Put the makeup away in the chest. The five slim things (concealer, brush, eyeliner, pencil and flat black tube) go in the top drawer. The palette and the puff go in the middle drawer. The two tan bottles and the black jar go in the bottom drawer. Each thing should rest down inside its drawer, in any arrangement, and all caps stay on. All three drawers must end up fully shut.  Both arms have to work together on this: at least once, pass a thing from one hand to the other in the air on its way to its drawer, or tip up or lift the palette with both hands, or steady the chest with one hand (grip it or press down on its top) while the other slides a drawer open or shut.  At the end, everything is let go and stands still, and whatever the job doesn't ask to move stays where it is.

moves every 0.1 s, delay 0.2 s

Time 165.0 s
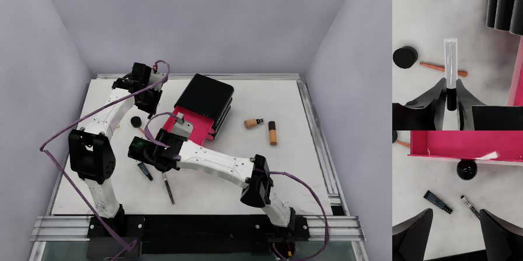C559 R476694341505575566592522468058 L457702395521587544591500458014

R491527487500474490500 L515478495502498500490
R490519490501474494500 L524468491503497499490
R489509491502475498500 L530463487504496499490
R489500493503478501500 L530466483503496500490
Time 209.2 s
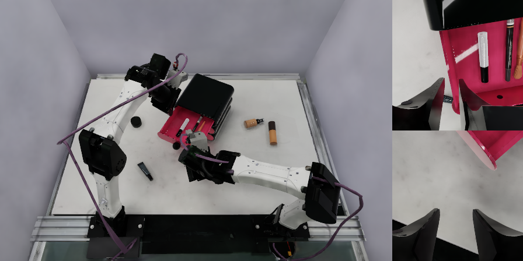C559 R498709332471581552592509537040 L473690386530590530581492442020

R463495495500489500500 L469497505501511500500
R463497496500489500500 L469502505500511500500
R460496498500489502500 L471506504499513500500
R451496500500488502500 L466511505498514500500
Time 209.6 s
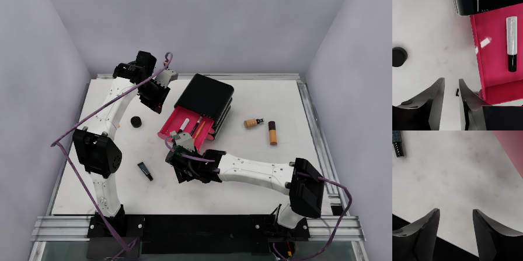C559 R488709332468581548588508546040 L462690389530591529577495436020

R461498498500490502500 L472511503498511500500
R460499500501490503500 L471517503497511499500
R459499501501490504500 L472522503496512499500
R449499505501490505500 L467528503494513499500
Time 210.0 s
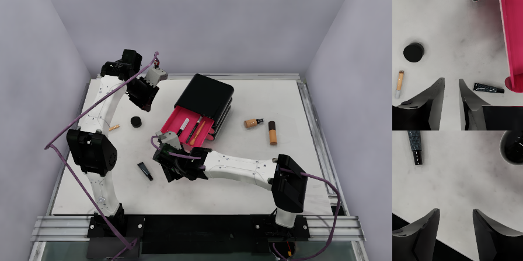C559 R477711333464582545584507554040 L451690391531590529571498430020

R457498503501491505500 L473527502494510499500
R458500504501491506500 L472530500493510498500
R458501505501491506500 L474529499494512497500
R450501509501491508500 L469531499494513496500
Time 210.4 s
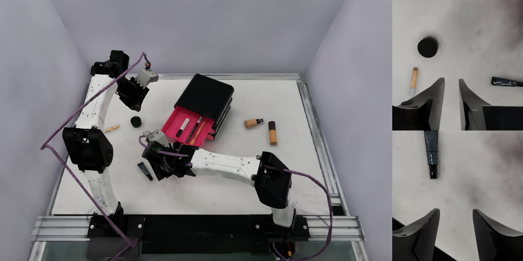C559 R466713336460581543580508559040 L440695394531591527567499425020

R458500507501492507500 L474529498494510496500
R462504508501493507500 L474530496494509495500
R461505511502493507500 L475530496495510495500
R454507516502493509500 L471532497496511494500
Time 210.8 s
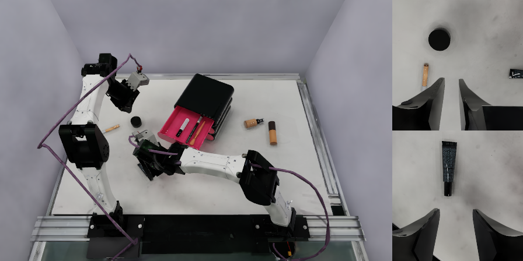C559 R456717338455580540576510565040 L429701395532592524562498421020

R462505513502494508500 L476528497496509494500
R472513510501495507500 L475530496497509494500
R479518509501496506500 L476530497498510494500
R478524510502497507500 L472532498500510493500
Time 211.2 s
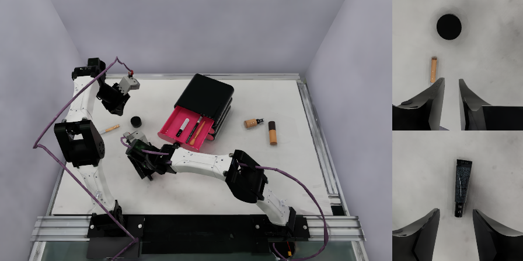C559 R448722340451578538572512568040 L420706395534592522558498419020

R483522508501498506500 L477528499499508493500
R489516505501498504500 L477531498500508493500
R492506503500498503500 L478531499501509493500
R492498504501499504500 L478533499502509493500
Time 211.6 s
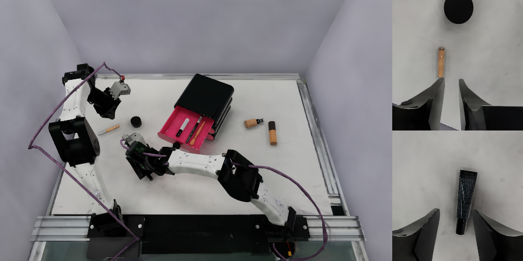C559 R445729342448576538570513570040 L409712394536591521553498415020

R492497503500499504500 L480530499502507493500
R493498503500499503500 L487532498501506493500
R495499503 L496530499501505493500
R495499503 L501530500500505493500
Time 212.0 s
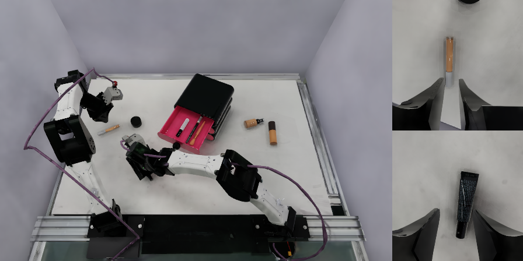C559 R444728342447576538570514570040 L401718394538590521550499414020

R495499503 L502529499500504493500
R495499503 L501526499500503494500
R495499503 L501523498499502494500
R495499503 L501520498499502494500
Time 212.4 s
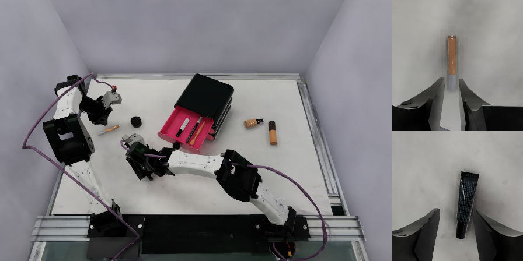C559 R444728342447576538570514570040 L401723394539590521547500412020

R495499502 L501520498499501494500
R496499501 L502521496498501493500
R496499500 L502521495498501493500
R497499500 L503518496498501493500
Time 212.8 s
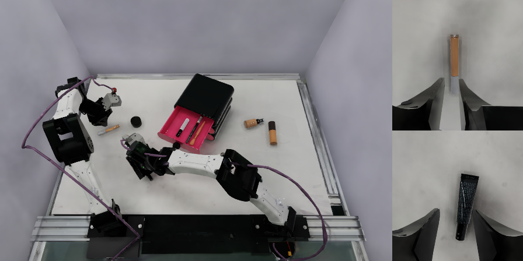C559 R444728343446575538570515570040 L399726394539590522547502412020

R497498500 L505516496498502493500
R497498500 L506514496498501493500
R497498500 L506513496498501493500
R497498500 L506513495497501493500
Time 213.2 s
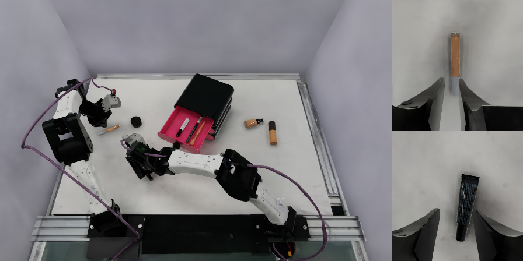C559 R444728343446575538569515570041 L399727395539589523547502412020

R497498500 L506512495497501493500
R497498500 L506512495497501493500
R497498500 L506512495497501493500
R497498500 L506512495497501493500
R497497500 L505510495497501494500
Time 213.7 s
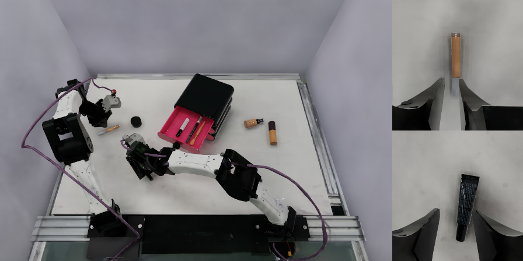C559 R444729343446575538569515570040 L399728395539589523547502412020

R497496500 L504505496498501496500
R497496500 L503500497
R498496500 L503497498
R498497500 L503497498
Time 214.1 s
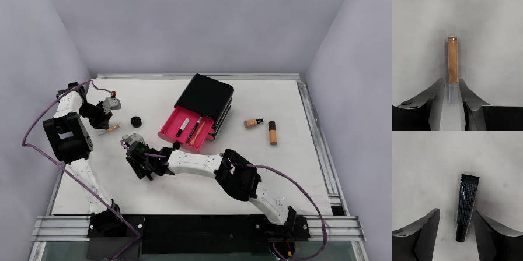C559 R443729343446575538569515570040 L399731394543588521546499411020

R498497500 L503497497
R498497500 L502497497
R498497500 L502497497
R498497500 L502497497
R498497500 L502497497
R498497500 L502497497
R499498500 L502497498
L502498498
L501497499
